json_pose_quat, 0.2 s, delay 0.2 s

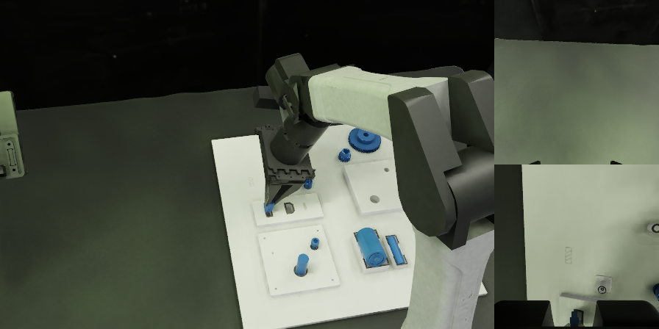R 335 -128 45, 17 28 -95, 0 -96 -28, 7. L 332 253 215, 70 1 -72, 1 -100 0, 73. Camera -107 12 714, 61 -14 -78, -20 -98 2
{"right": {"position": [0.335, -0.128, 0.045], "rotation": [0.142, -0.986, 0.014, -0.084], "gripper": 0.007}, "left": {"position": [0.332, 0.253, 0.215], "rotation": [0.004, -0.926, -0.006, -0.377], "gripper": 0.073}}

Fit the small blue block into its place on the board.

{"right": {"position": [0.331, -0.131, 0.034], "rotation": [0.135, -0.984, 0.018, -0.112], "gripper": 0.000}}
